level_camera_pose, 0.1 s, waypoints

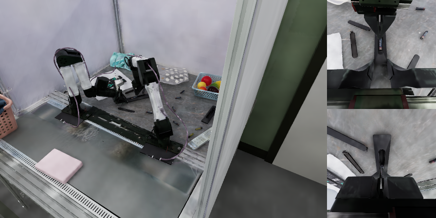R -178 859 1213, 15 98 10, 37 4 -93, 0. L -260 884 1177, 86 38 34, 37 0 -93, 44. Camera 902, 0 64 77, 100 0 0
R455715553515598510537504407000 L435721544586538534537500407044

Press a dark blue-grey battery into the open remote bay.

R456719553517598506537500407000 L435721544586538534537500407000
